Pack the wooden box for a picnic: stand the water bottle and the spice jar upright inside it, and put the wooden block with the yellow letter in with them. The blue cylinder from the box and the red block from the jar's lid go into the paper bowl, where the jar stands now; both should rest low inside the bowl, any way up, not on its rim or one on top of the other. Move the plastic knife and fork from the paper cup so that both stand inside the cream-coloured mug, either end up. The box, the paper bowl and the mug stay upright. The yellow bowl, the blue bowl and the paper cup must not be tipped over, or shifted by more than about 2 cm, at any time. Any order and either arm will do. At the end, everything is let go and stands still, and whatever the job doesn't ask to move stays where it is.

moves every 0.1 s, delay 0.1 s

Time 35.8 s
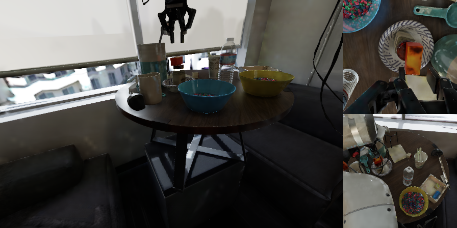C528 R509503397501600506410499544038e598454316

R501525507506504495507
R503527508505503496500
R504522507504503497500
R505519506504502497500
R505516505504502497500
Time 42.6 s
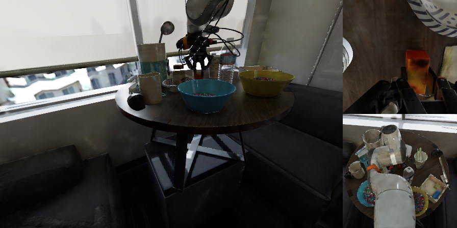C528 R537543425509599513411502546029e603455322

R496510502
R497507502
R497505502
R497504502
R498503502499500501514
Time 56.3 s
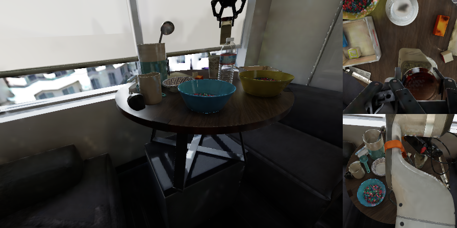C528 R567491428504600501405503532044e615451323

R532497493499495503490
R534499492500495504490
R535502491500495504490
R531503492501495504490
R532509493501495504490
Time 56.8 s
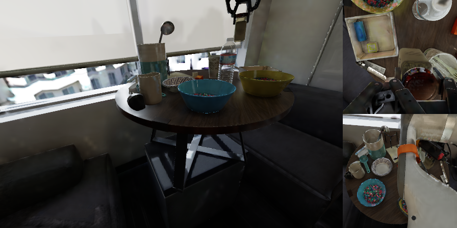C528 R582489427504600499404504526044e620447319

R532515493501494504490
R529526493501494504490
R527534493502494504490
R519541493502494504490
R513543493502494504490
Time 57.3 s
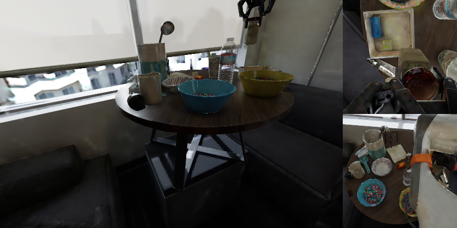C528 R594495426504600498402504520044e625443314

R508540493502495504490
R504532494502496504490
R502526494503497504490
R500520496503498504490
R499517496503498504490
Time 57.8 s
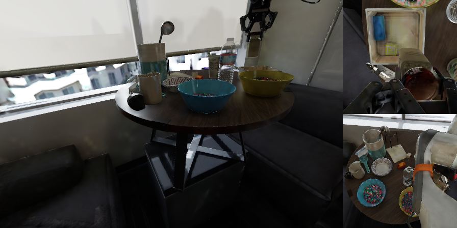C528 R598507425504600498401504515044e627442311

R499514497503498503490
R499513498503498503490
R499512498503499503490
R499512498503499503490
R499511498503499503490
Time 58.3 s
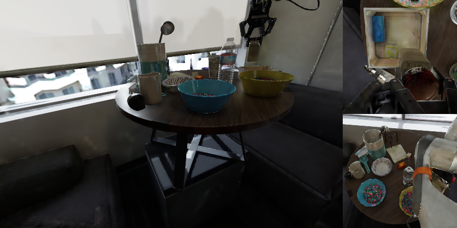C528 R598512425504600498401504513044e627441310

R499509498503499503490
R499506499503499503490
R499503499503499503490
R499501499503499503490
R499501499503499503490
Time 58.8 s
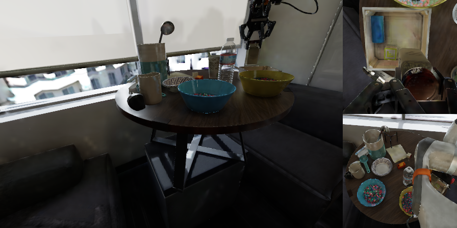C528 R598515425504600498401504512044e628441310

R499501499503500503490
R499501498502500503490
R498501498
R498500498
R497500499
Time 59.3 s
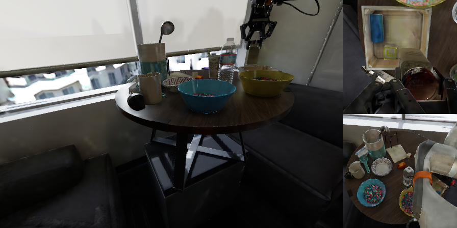C528 R598515424501600500401501512044e628440308

R497500500
R498500501
hold
hold
hold
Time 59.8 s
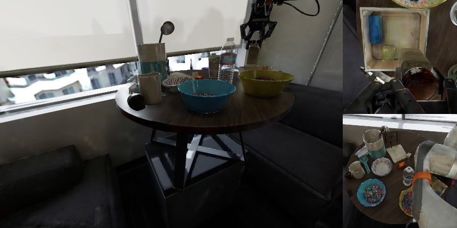C528 R598515424501600500401501512044e629440307

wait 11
R499509502
R499517502
R499525502
R500530501
R501524498
R501522496
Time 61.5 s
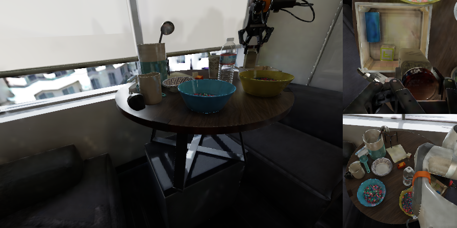C528 R597521426501600500401501512044e628441310

R501519495
R501518495
R502514495
R502513495
R501512495
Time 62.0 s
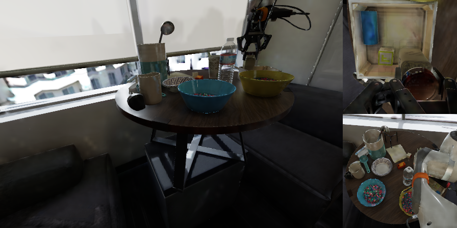C528 R597527426501600500401501512044e627442311

R501512495
R501513495
R501513495
R501512495
R501509495
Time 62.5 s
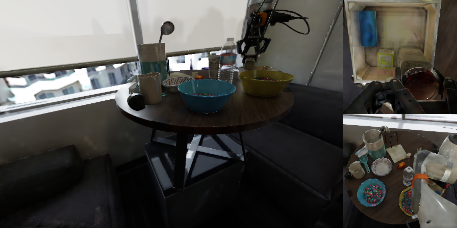C528 R597531426501600500401501512044e627442311

R501506495
R501503495
R501502495
R501502495
R501502495
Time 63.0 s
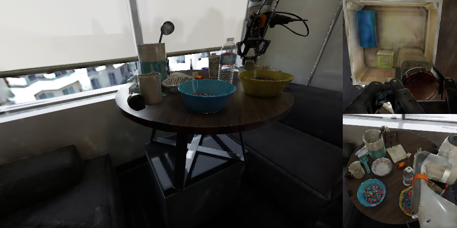C528 R597532426501600500401501512044e627442311

R501502495
R501502495
R501502496
R501502496
R501502497
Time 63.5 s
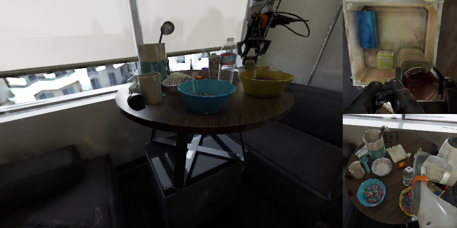C528 R597532425501600501401500512044e627441310

R501502497
R501502498498501500518
R501502498499501500518
R500502498499501500518
R500500500499500500512
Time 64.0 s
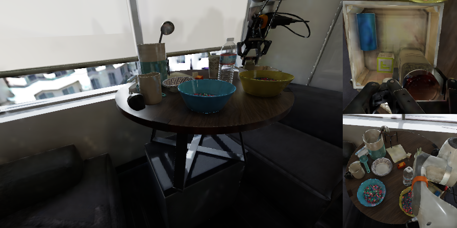C528 R598533424500600500401500512054e628441310

R499495503
R499493504
R499493504
R499494504
R500496503
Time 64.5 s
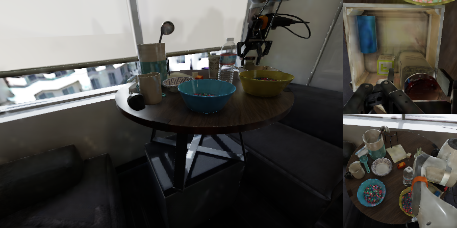C528 R598533424500600500401500512062e628441310

R500498501
hold
hold
hold
hold
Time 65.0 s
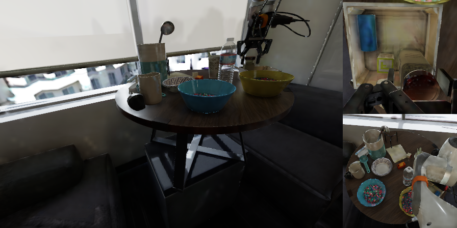C528 R597532424500600500401500512062e628441310

hold
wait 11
R500488501
R500477501
R501463500501500499500
R501454499501500497500
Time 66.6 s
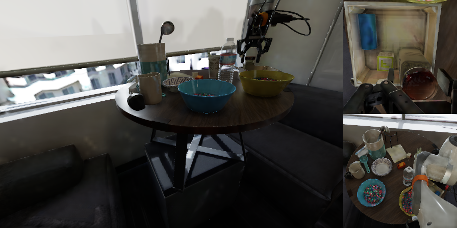C528 R597530425500600500401500512062e628441310

R505453493502500495495
R509454488503500493495
R516459480504500491492
R521462472505500489500
R523470469505501489493
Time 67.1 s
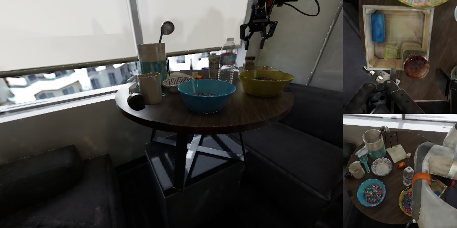C528 R599514424504600502401503511054e629440306

R523478466505501490500
R520491467505502491500
R518502469504502492500
R516516473505501492495
R514527476506501491495
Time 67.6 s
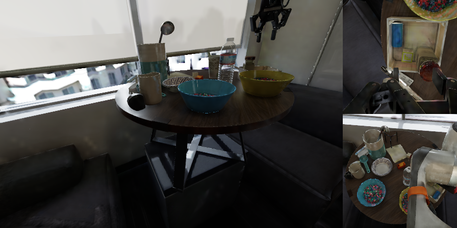C528 R606507416512599504401511510049e632437298

R511537482507501491491
R507540486508500491495
R504538488508500492500
R503532490507500493500
R502519491507500495500
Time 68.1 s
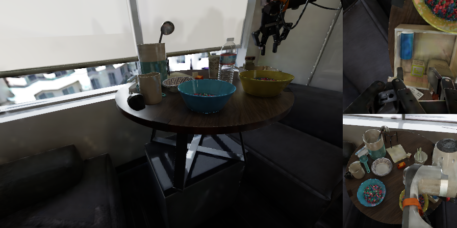C528 R609521412521598507403520511039e634436294

R501514493507500495500
R501511495507500496500
R500510495506500496500
R500510495506500497500
R500509496506500497500
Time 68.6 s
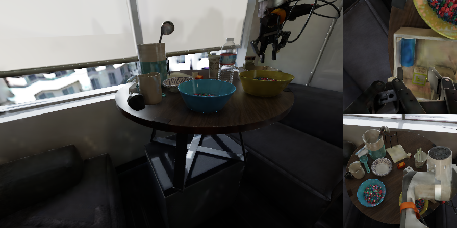C528 R610527411524597509403523511039e633436294

R499509497506500497500
R499509497506500497500
R499509497505500497500
R499506497505500497500
R498504498505500497500
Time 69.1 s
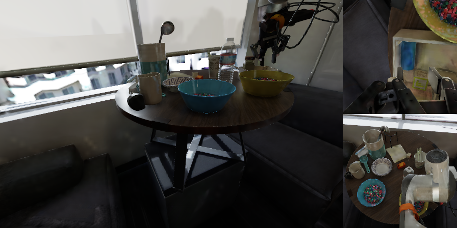C528 R610530410526596510404525511039e633436294

R498502499505500498500
R497501499505500498500
R498501499505500498500
R498501499505500498500
R498501498504500498500
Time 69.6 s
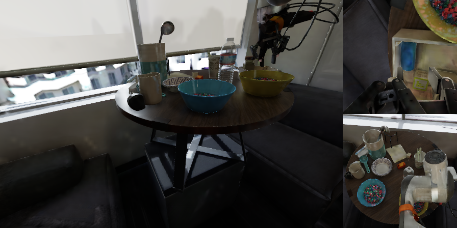C528 R610531410527596511404526512039e633436294

R499500497
R500498497
R502497497
R502497498
hold
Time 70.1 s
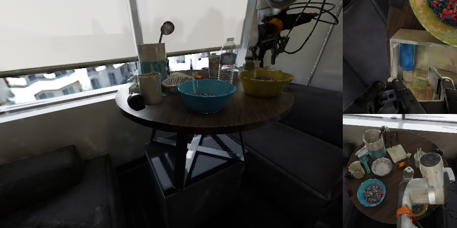C528 R610531410528595514404527512039e634436293

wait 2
R500502502
R500501502
R500501502
R500501502
R500501502
R500501502
R500501502
R500501502
R500501502
R500500502
R500500502
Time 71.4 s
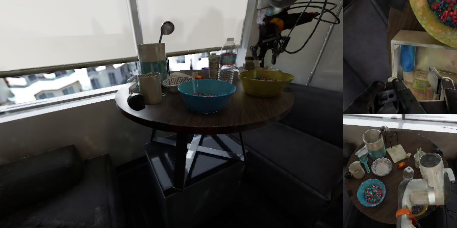C528 R610531409528595514404527512039e634436292

R500499502
R500499502
R500499502
hold
hold
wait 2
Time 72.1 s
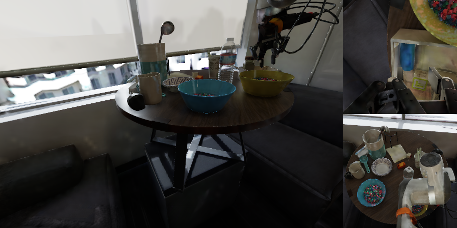C528 R610531410528595514404527513039e634436293

hold
R501502499
R501505499500499501500
R502508499
R502510498
R502512497
R502512496
R502512496
R502512495
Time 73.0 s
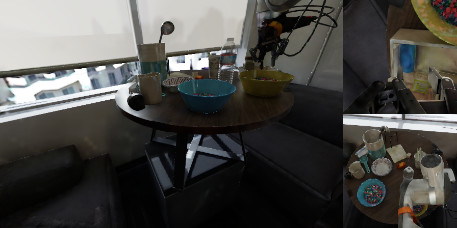C528 R610534410528595514404526513039e633436294

R502512495500498501500
R502512495
R503512496
R503512496
R503512496
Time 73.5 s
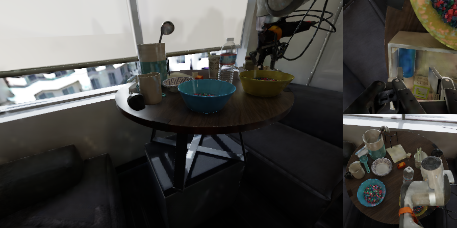C528 R611537410527595514404526512039e633436294

R502512496
R502512496
R502512496
R502512496
R502511496
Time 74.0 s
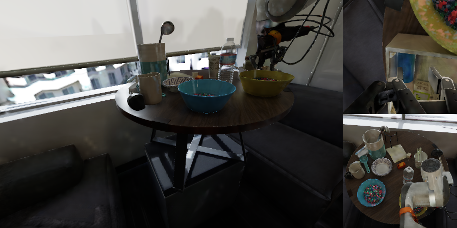C528 R611541410527595513404526512039e633437295

R501512496
R501512496
R501512496
R500500500
hold
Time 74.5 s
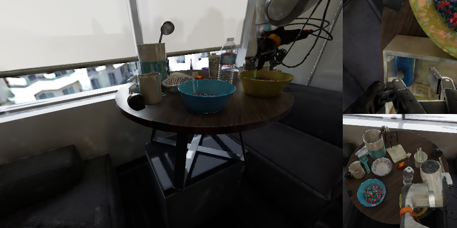C528 R611543410527595514404526511039e632437296

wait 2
R498503500
R496505500
R493505500
R490505500
R486505500
R483505500
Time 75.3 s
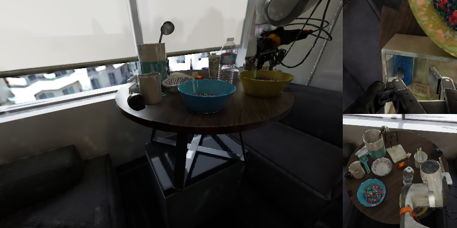C528 R610543411527595514404525511039e632437296

R482505500
R484505500
R488500500
R492495499
R495492498
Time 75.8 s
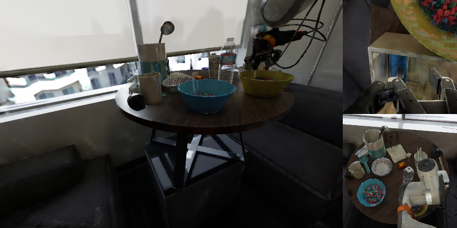C528 R607543412527595515404525510039e631437298

R496489497
R501491495
R505494492
R508495491497501499500
R509496490497501499500
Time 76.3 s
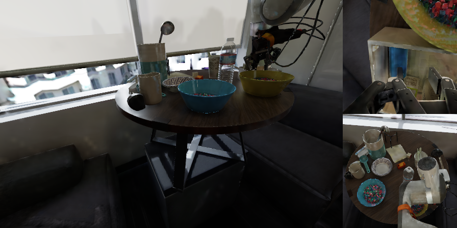C528 R606541413526595516404525511039e631437298

R510496490
R510497490
R511498490
R512498489
R509498489
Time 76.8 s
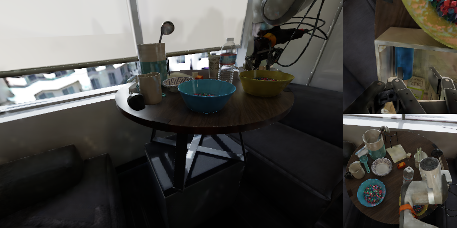C528 R609542413527595515404525512039e631437298

R507498488
R505498488
R504498488
R504498488
R504498488
R503497489
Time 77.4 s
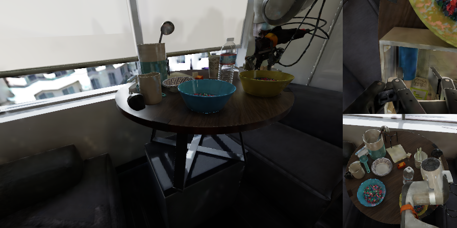C528 R610542413527595515404526512039e632437298

R502497491
R501498494
R500499497
hold
R498501501
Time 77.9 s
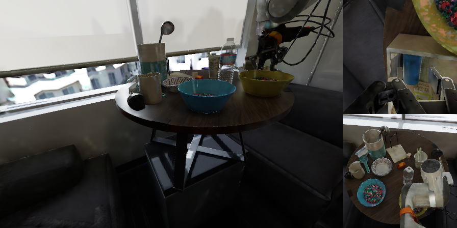C528 R611541410527595514404526511039e633437295

R498501501
R498501501
R498501501
R498501501
R498501501
R498501501
R498501501
R498501501
R498501501
R498501501
R498501501
R498501501
R499501502
R499500502
R499499502
R499499502
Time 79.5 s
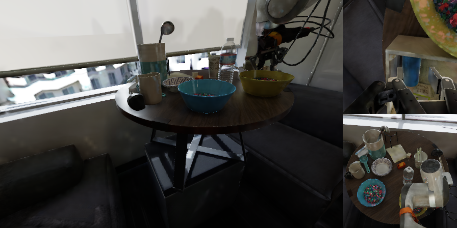C528 R611541410527595513404526511039e633437296

R500499502
hold
R502503499
R503506496
R503507496501501500500
R503509496
R503510496
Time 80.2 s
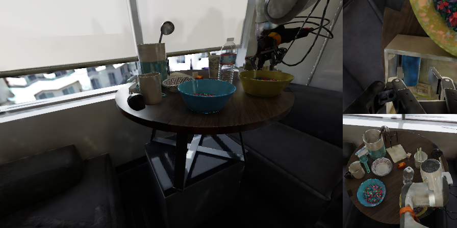C528 R611542410527595513404526510039e632437296

R503509497
R503510498
R502511499
R502510499
R503508499
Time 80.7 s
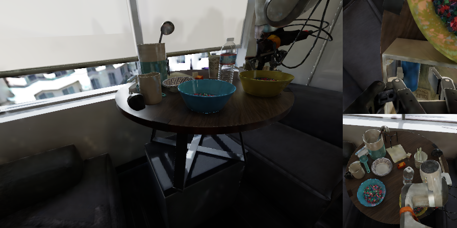C528 R611544409528595512404527510039e632437297

R503508499
R503508499
R503508499
R503508499
R503508499
R503507499
R503507499
R500507499
R498506499
R495506499
R493505499
R491505500
R489505500
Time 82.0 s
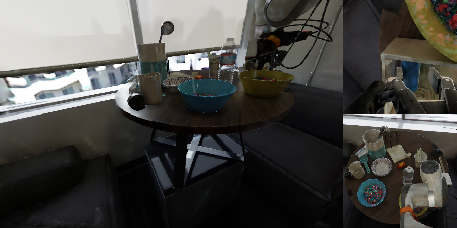C528 R611544410527595513404526511039e632437297

R491505499
R492505499
R494501500
R495497500
R497494500
